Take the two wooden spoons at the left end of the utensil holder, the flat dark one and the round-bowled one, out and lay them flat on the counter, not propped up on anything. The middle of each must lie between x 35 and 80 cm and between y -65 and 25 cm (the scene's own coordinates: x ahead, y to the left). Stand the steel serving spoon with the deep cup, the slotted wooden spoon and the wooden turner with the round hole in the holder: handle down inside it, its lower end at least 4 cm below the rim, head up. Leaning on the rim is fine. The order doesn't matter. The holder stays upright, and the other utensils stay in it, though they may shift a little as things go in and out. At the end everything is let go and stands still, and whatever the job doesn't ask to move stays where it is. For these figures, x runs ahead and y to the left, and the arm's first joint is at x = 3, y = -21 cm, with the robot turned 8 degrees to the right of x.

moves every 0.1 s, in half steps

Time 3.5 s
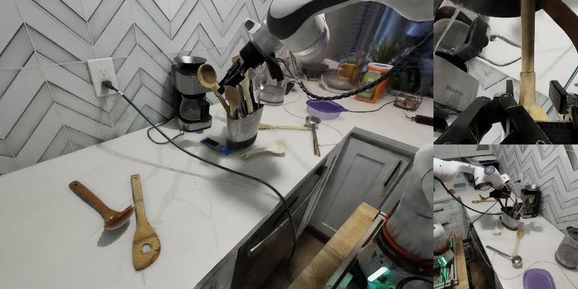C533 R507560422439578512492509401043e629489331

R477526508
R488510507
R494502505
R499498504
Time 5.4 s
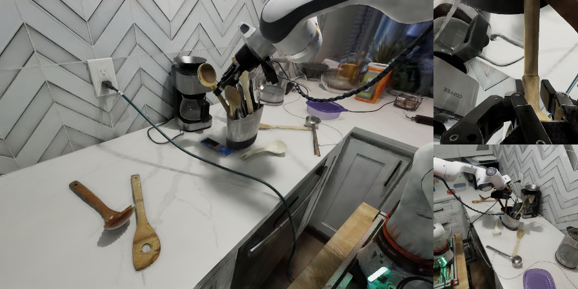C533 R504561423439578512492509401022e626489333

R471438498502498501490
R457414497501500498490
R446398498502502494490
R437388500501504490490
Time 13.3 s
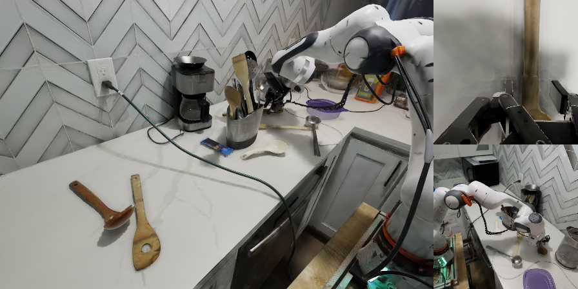C533 R574613508465591522474468591044e606515382

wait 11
R501502502
R501502502
R501502502
hold
hold
hold
hold
hold
hold
R506488500
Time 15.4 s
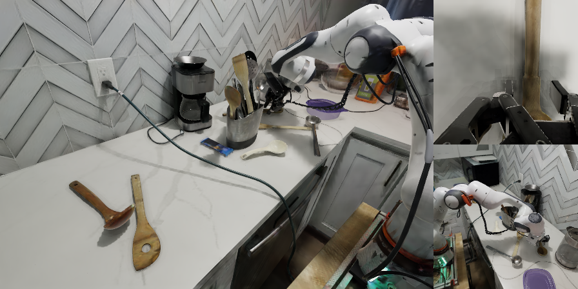C533 R574613508465591522474468591044e606515382

R509476497
R517444484
R524416470498498501500
R518398428494492507500
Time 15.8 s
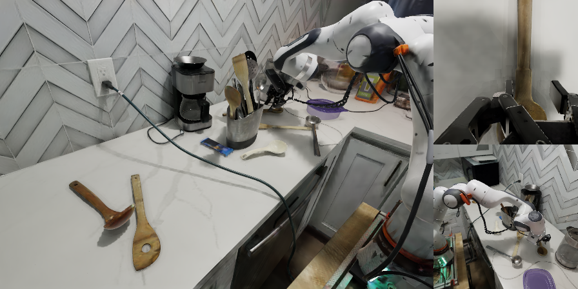C533 R576608509465591524475466591044e608512380

R510394390488486511500
R498402349485478514500
R489410321484472518500
R483416307483470520500
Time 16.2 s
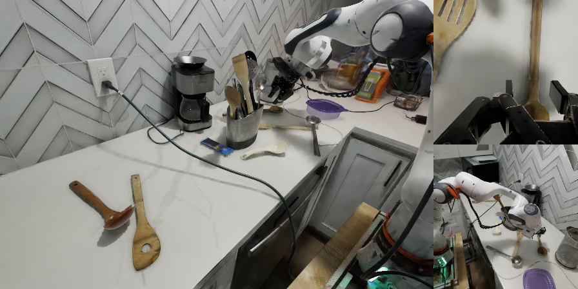C533 R575593494458589516469470590044e612503370

R477420301485468523500
R473420300484468524500
R472420301486468525500
R466422308486468525500
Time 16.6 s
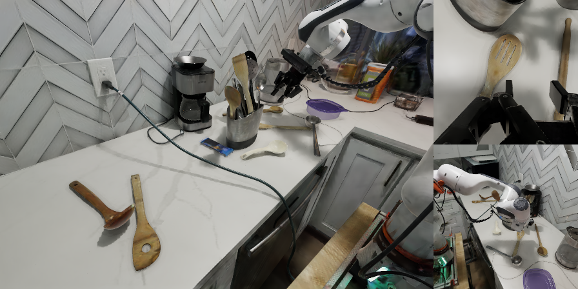C533 R571582470448585502458473587044e619494355

R460424313486468525500
R444432324484464524500
R433440336484462524500
R413452353483458522500
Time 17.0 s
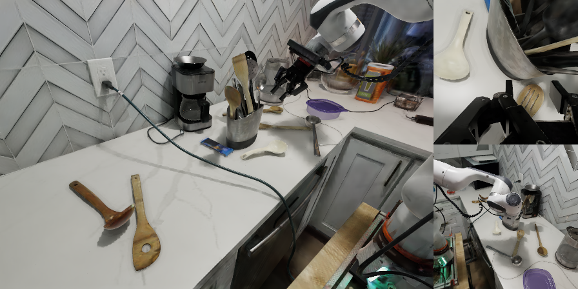C533 R563572448440578485447474581044e623491344

R396464366481454521500
R377474381480450519500
R364480396480446519500
R358482415480446519500
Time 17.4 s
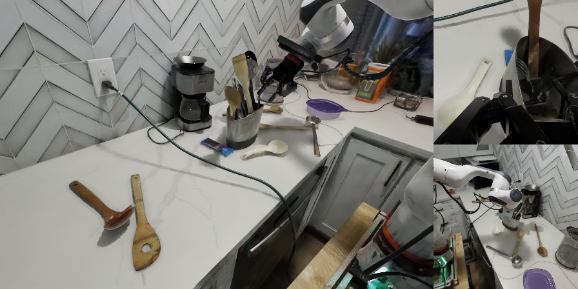C533 R545568429439570463431475568044e621491344

R359486428478446516500
R387490451481456513500
R417492469484466510500
R456492487490480505500
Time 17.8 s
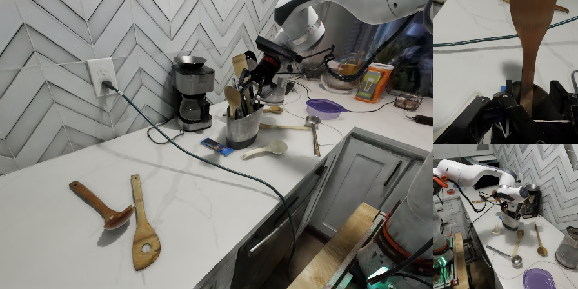C533 R528568421444563446420476555044e614494352

R482488497494488505500
R496484499497494503500
R499482496497496503500
R500482494497496503500
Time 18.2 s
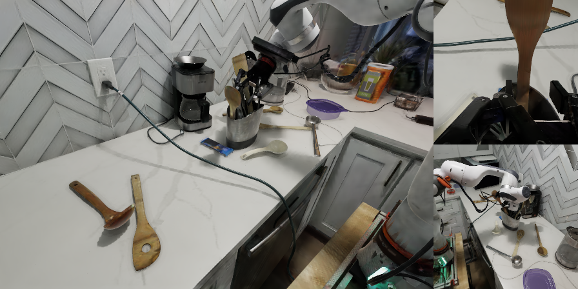C533 R526568421445562444419476553044e612495355

R502484492497496503500
R502488494
R501494496
hold
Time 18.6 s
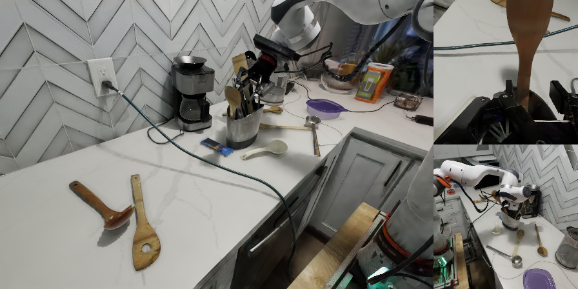C533 R527566421445561442418475552044e612495355

hold
hold
hold
hold
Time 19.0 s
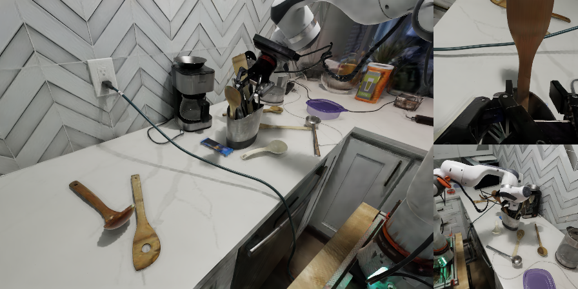C533 R526566420445560442418475552044e612495355

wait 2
R492510491
R484518483
R473532471
R465544462499504502500
R464548460
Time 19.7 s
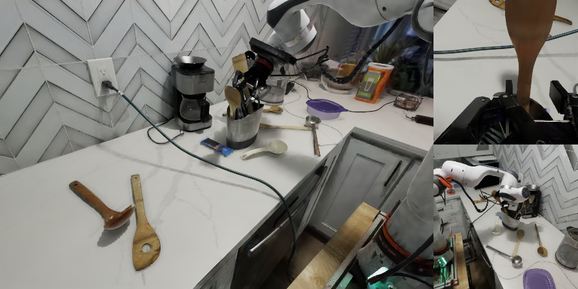C533 R523569417445559441418476551044e611496355

R467548459
R477536466
R485526474
R493516483
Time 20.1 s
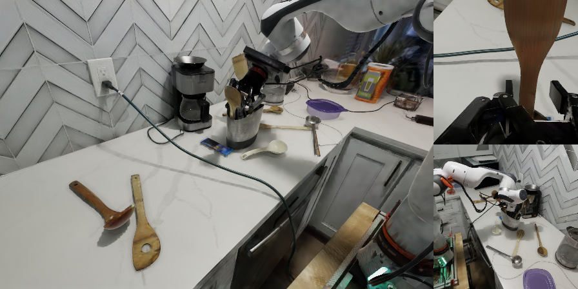C533 R519574413445559440418476552044e610496354

R497508489504504499500
R500504492504504499500
R500504492504504499500
R500504492504504499500
R500504492504504499500
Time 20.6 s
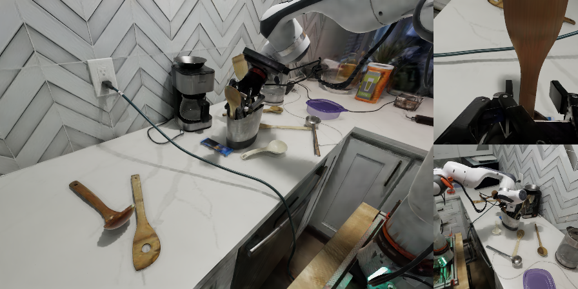C533 R518575413445559441418476552044e610496354

R502502492
R502500492
R504498495
R504498499
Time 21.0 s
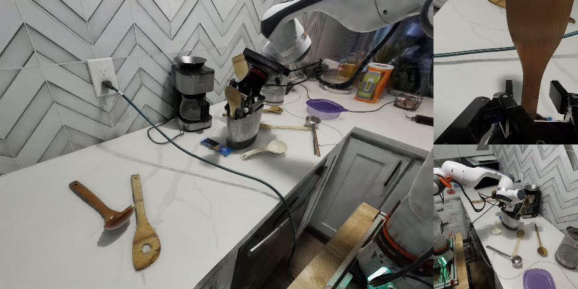C533 R518575411445560442419475552044e611495352

hold
hold
hold
hold
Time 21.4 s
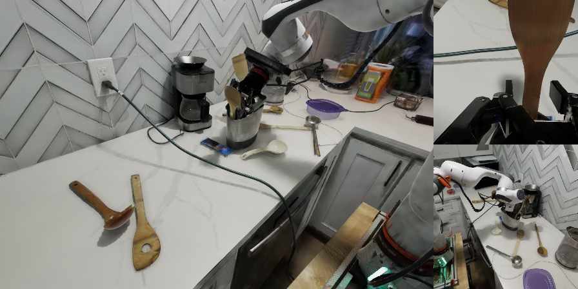C533 R519575411444560443419475553044e611494352

hold
hold
hold
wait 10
R499498502500498500460
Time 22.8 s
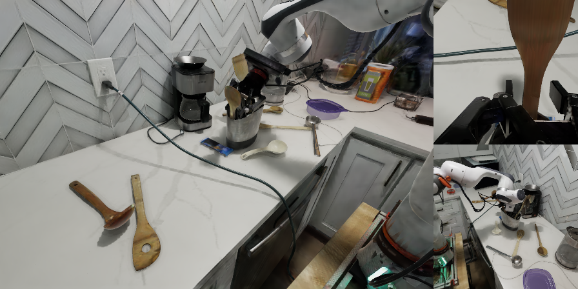C533 R519575412444560442419475553043e611495352

R499498502500498500460
R500500500500498500460
R501500498500498500467
R501500496500498500475
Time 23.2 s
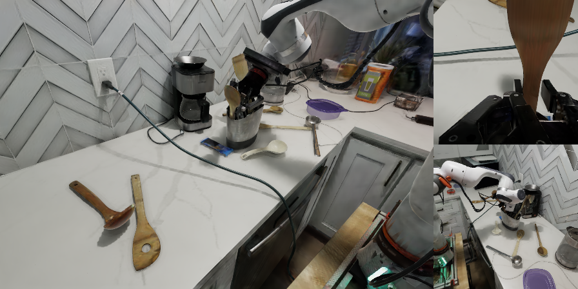C533 R518575412444560443419475553025e611495352

R503500497500498500475
R504492495501500498475
R505484491
R506460481501502496490
R507436471504502493490
R504406453504504493490
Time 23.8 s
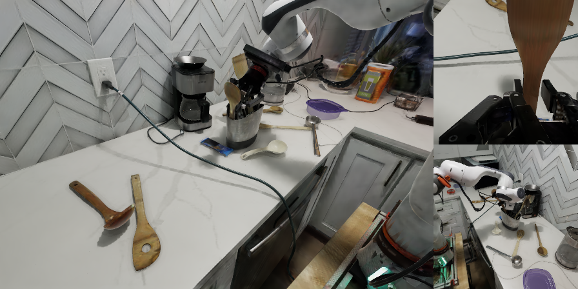C533 R518571411444560442419475552024e612494350

R505386437507504492490
R506378425507504492490
R508378419507504492490
R510384419507504490490
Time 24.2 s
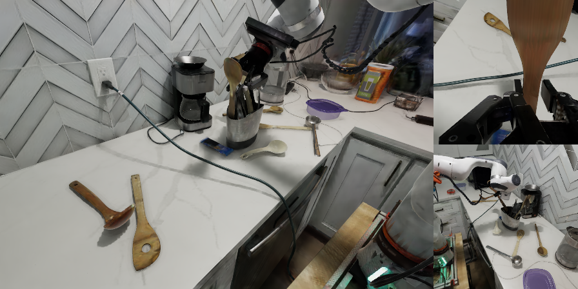C533 R516552402444561444419474552024e617491341

R510394424507504490490
R512420439507504492490
R512444453505504491490
R513474472503504490490
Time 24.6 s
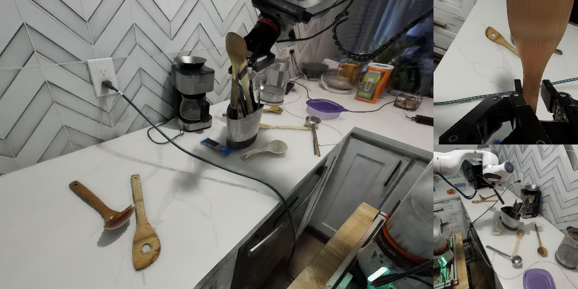C533 R516538393444563446419473552024e622489333

R512494487502504492490
R511506493500502492490
R510508495500502492490
R510508495500502492490
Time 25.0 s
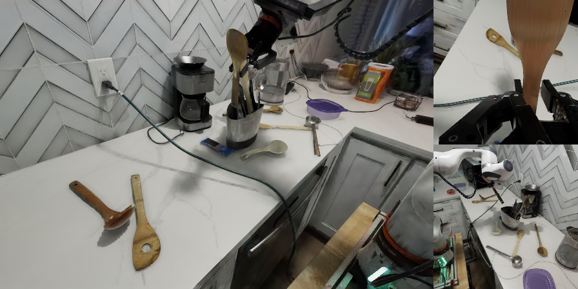C533 R516537392445563446419473552024e623489332

R509508497502504492490
R507506496502502494490
R506502495
R503500497
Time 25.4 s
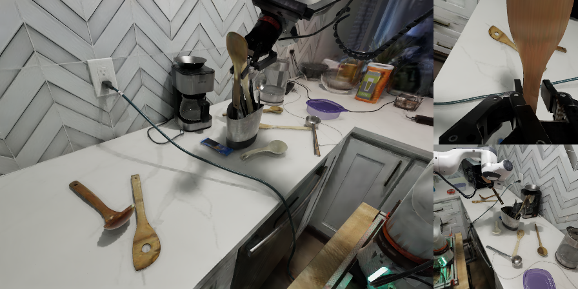C533 R517538392446565446418475552024e623489332

R503498497
hold
hold
hold
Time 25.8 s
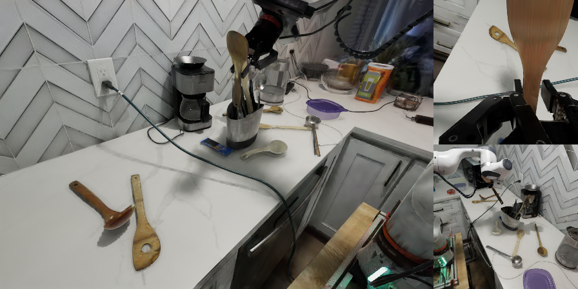C533 R517537392446565446418475552024e623489332

R502504501
R500504500
hold
hold
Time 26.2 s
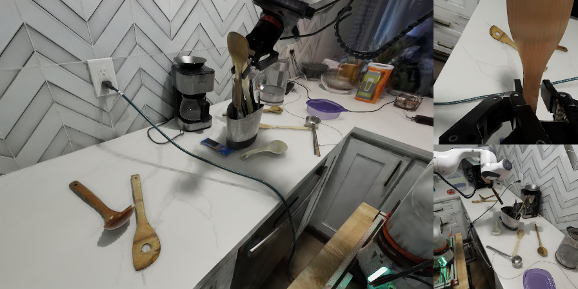C533 R517538391446565446418476552024e623489331

hold
hold
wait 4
R493510488504494499490
R487520473509488498490
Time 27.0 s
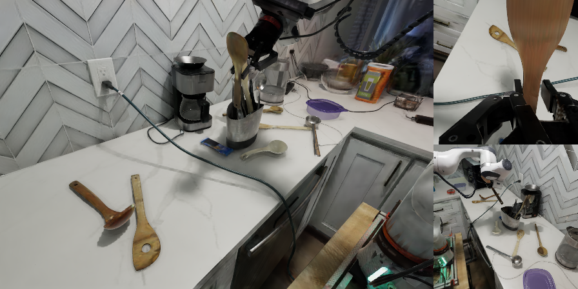C533 R517538391447566447418475552024e623489331

R472546439521474498490
R461570409532460497490
R450588382539450495490
R446596369543444496490
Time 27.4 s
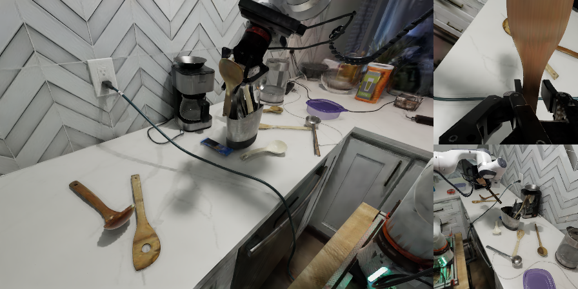C533 R510548378458574448410471531024e622489328

R446598369545440497490
R449598372545440497490
R452596377545440497490
R451596379545440497490
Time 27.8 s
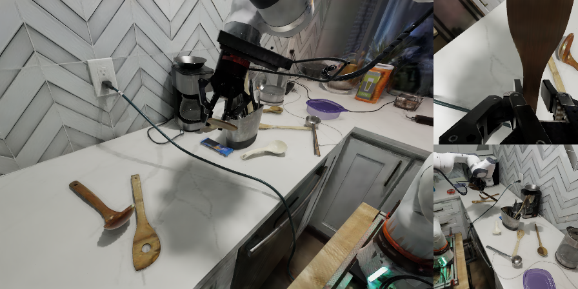C533 R501563357475587457405471496024e620489325

R449596384545440495490
R446600390545440495490
R452610423548446492490
R461622457553452491490
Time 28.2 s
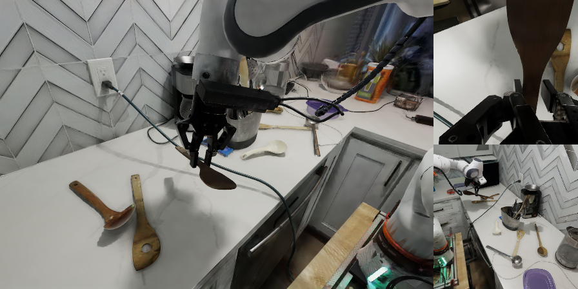C533 R495578340488597477410480462024e616490324

R477634506556466488490
R490642541558476488490
R498638549549486490490
R499630544538492493490
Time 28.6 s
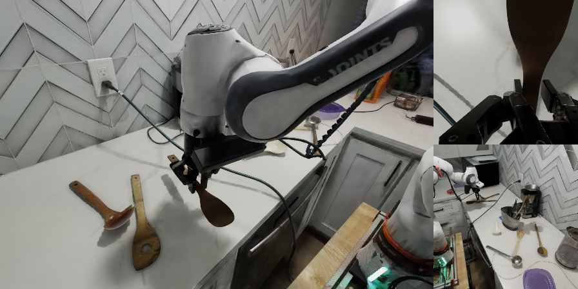C533 R494599344495600506415499447024e609491327

R497614524520496496490
R495600511509498497490
R493574504
R491554502
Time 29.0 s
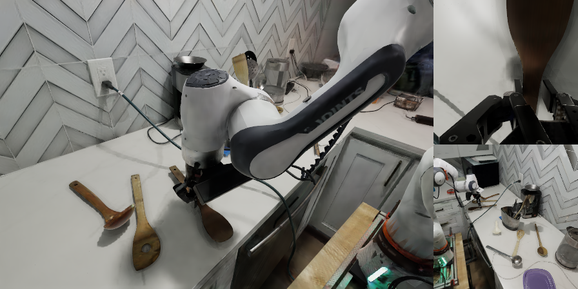C533 R495613347496599513416503445024e603493331

R489530501
R491514502
R493506502500502500522
R493504502500502500522
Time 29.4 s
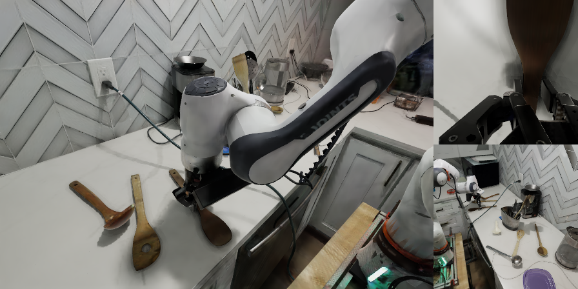C533 R495616346496599512417503445028e601493332

R493504502501502498522
R495504503501502498515
R495504503501502498507
R496504501
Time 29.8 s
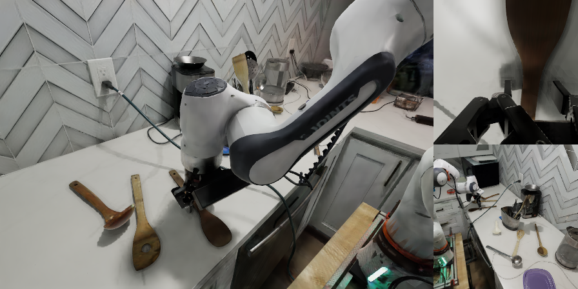C533 R495616347496599513416503446046e601493333

R496502501
R496500501
R496498501
hold
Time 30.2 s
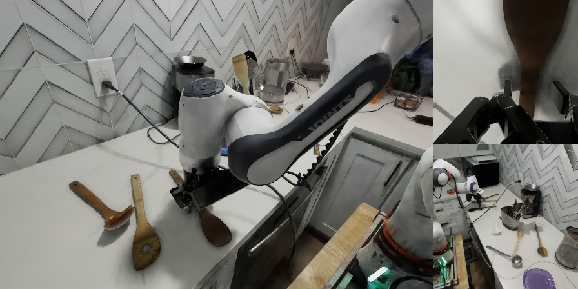C533 R494616347496599513416503446046e600494333

hold
hold
hold
hold
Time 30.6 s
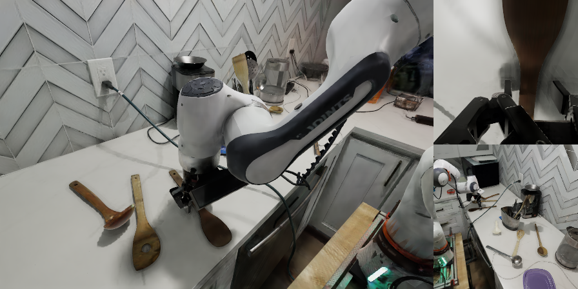C533 R494616347496599513416504446046e600494333

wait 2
R502490499
R502478499
R502450492
R502424486
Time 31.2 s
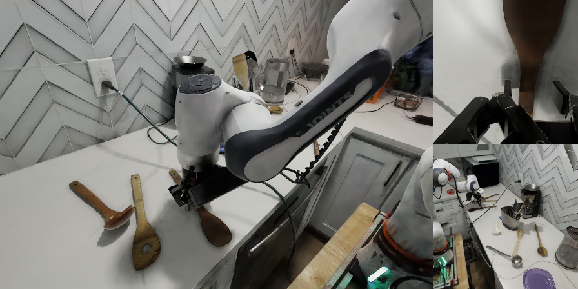C533 R493613347497599513416505446046e600494333

R488420463498502501530
R474424442495502503530
R447452413493506502528
R427478395491512502520
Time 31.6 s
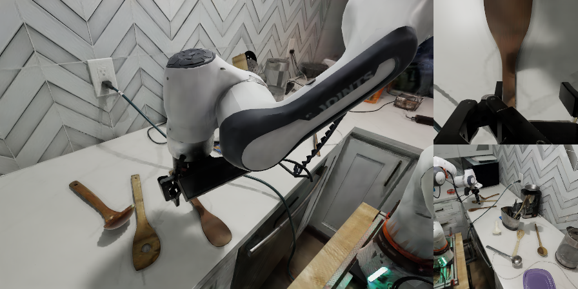C533 R488603340496599514415504448068e601493330

R408500382489514501511
R396514381489514501500
R391520390487520502500
R391520396483526501500
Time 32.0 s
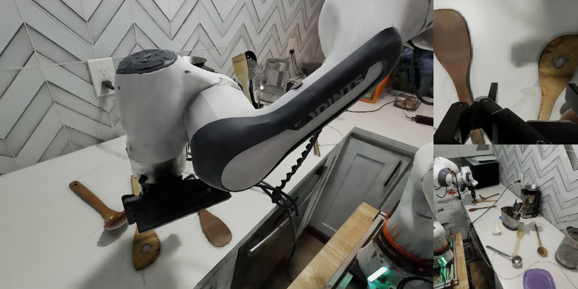C533 R476603322495599511410500455075e591498332

R421516430485520500500
R449510462490512499500
R471506485494506500500
R485500495
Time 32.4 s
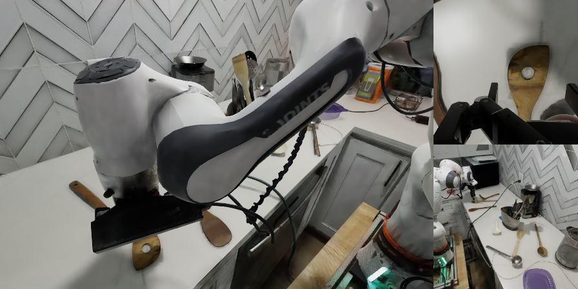C533 R468605316496600507408498462075e583503334

R492496498
R497496497
R497498497
R499500496
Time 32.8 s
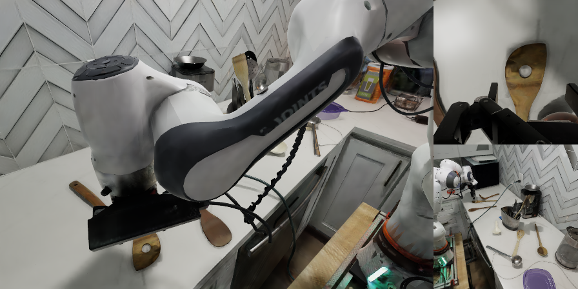C533 R468604316495600507407498462075e583503335

R501500496
hold
hold
hold
hold
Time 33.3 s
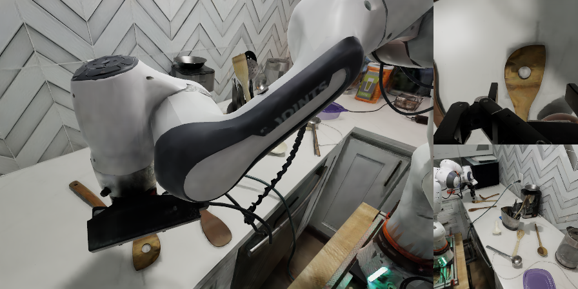C533 R468604315495600506408498462075e582503335

R499518502
R499534502
R499554504
R496570505
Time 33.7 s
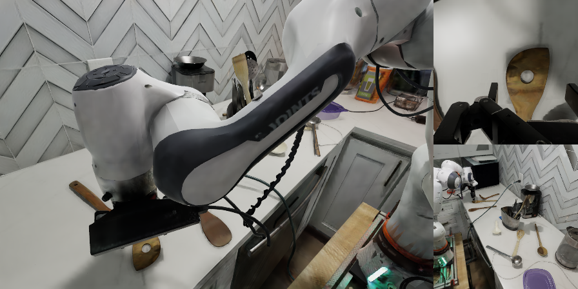C533 R468608315497600505407499462075e581504336

R494576507
R495576509
R495558509
R496542507
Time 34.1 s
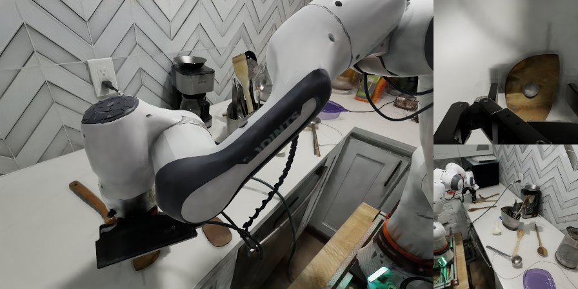C533 R467618316498600504407500463075e577508338

R497522503
R499510504
R499508502
R499508502
R501508502
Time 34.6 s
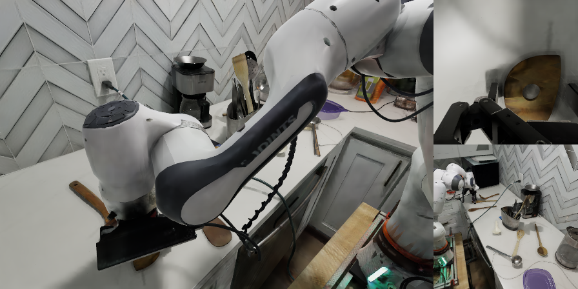C533 R467619316497600504407499463075e576508338

R501508502
R503508503
R505508504
R505508504
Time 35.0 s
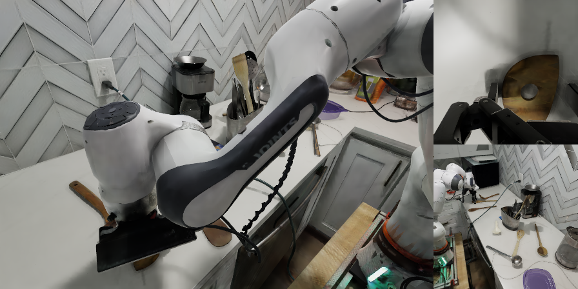C533 R466619316496600505407498462076e576508337

R505508504
R505508504
R505508504502500501460
R505508504502500501460
R506508502502500501460
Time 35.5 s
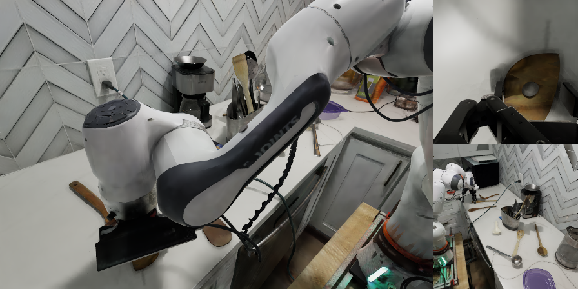C533 R466618316496600506407498462062e577508337

R506514502500500500460
R506516502500500500460
R506516502500500500460
R506516502500500500460
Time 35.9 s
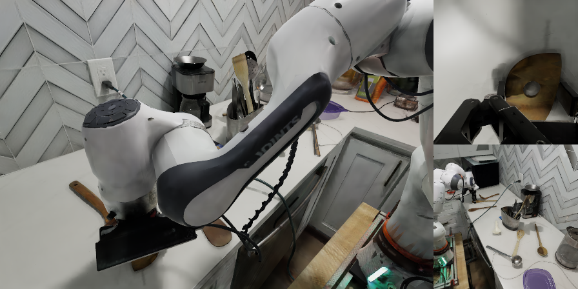C533 R466618316496600506407498462060e577507337

R506516502
R506516502
R506516502
R506516502
R506516502
R506516502
R506510502
R506502502
R519494508
R533486514496500499490
R537460515
R537432515
R531424509
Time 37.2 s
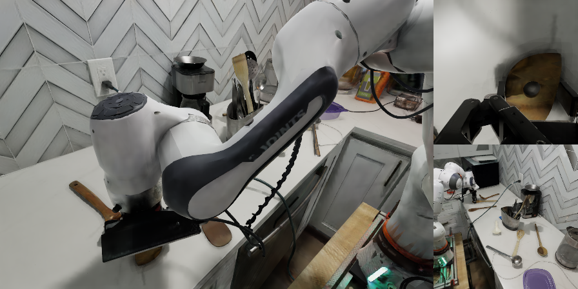C533 R468615318495600506407498464060e579505337

R529424502
R528444498
R526464495497496495490
R524478497497496495490
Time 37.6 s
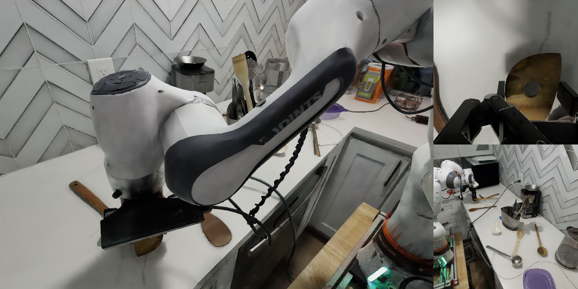C533 R469609319494600506407497464060e583503335

R521484498497496495490
R521484498497496495490
R520482498497496495490
R515482498497496497490
